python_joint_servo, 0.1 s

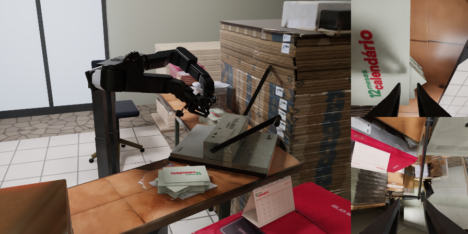R joints -108 49 112 -100 71 46 -27, 586 -283 303, 77 0 -63, -2 100 -2, 34. L joints 90 -60 -113 89 83 -18 -68, 420 360 100, -3 2 -100, -75 -66 1, 24. Camera 942 -1669 807, -32 88 -34, 94 34 0
right.servo_j([-1.887, 0.852, 1.953, -1.744, 1.247, 0.808, -0.466])
right.gripper.move(0.034)
left.servo_j([1.576, -1.044, -1.977, 1.560, 1.452, -0.307, -1.189])
left.gripper.move(0.024)

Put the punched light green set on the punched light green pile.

right.gripper.move(0.035)
left.servo_j([1.687, -1.083, -1.934, 1.655, 1.518, -0.283, -1.295])
left.gripper.move(0.025)
